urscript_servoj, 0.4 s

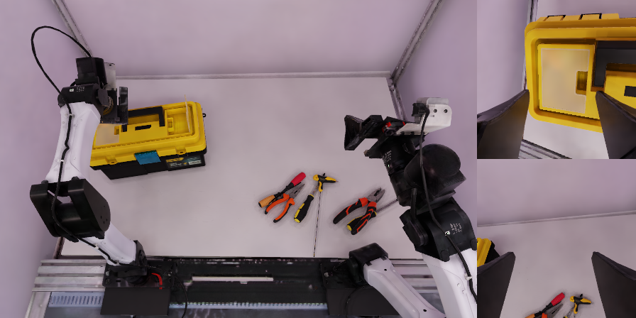R joints 19 37 66 -29 13 13, 233 -256 426, 99 11 -1, 11 -97 -21, 89. L joints 7 93 92 -53 -15 8, 385 404 237, 54 32 -78, 16 -95 -27, 74. Camera -172 -7 975, 50 3 -87, 1 -100 -3
servoj([0.3336, 0.6464, 1.1499, -0.5113, 0.2204, 0.2236]) # right
rq_move(0) # right
servoj([0.1198, 1.6310, 1.6111, -0.9226, -0.2619, 0.1350]) # left
rq_move(42) # left

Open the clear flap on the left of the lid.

servoj([0.1294, 1.6358, 1.5920, -0.9103, -0.2509, 0.1509]) # left
rq_move(41) # left
